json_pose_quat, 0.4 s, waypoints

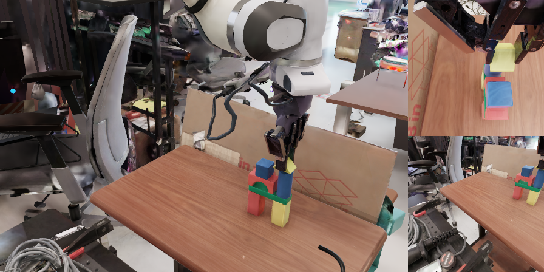R 635 -85 157, 0 0 -100, -99 -10 0, 29. Camera 52 -398 546, 66 60 -46, 67 -74 0
{"arm": {"position": [0.635, -0.085, 0.157], "rotation": [0.001, 0.742, -0.670, 0.000], "gripper": 0.029}}

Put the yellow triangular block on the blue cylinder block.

{"arm": {"position": [0.638, -0.088, 0.153], "rotation": [0.002, 0.743, -0.669, 0.006], "gripper": 0.000}}
